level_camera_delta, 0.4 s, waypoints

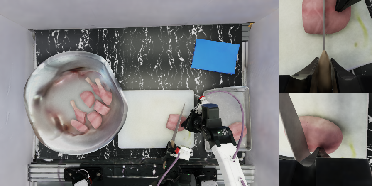R 217 796 -170, -29 95 8, 90 30 -30, 0. L 153 779 -266, 23 64 74, 95 3 -32, 20. Camera 852, -1 100 -2, 100 1 0

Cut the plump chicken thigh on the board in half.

R500508500499500498500 L504496504504499497480
